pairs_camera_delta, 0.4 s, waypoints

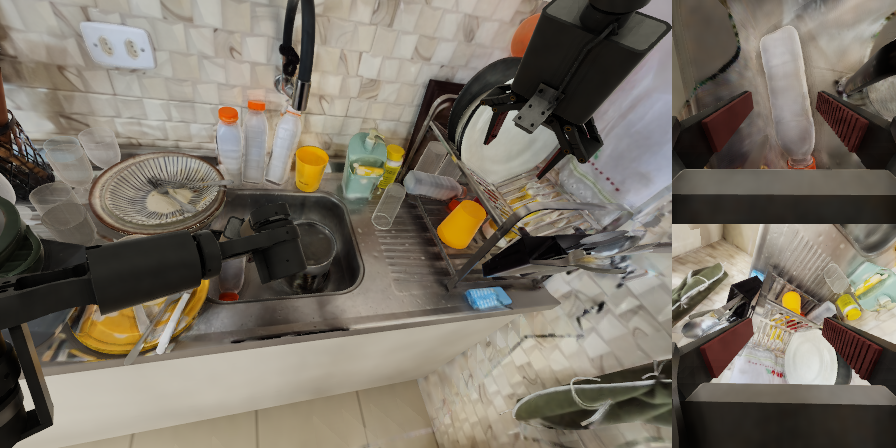R 279 -105 467, 18 37 91, -65 -65 39, 84. L -255 72 749, -44 24 86, 86 38 34, 77. Camera 721, 21 -65 -73

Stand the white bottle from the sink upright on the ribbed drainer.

R: grip=+1 | L: position x=-1 y=+27 z=+14 rotation rx=-6.4 ry=-4.6 rz=+4.7 grip=+2
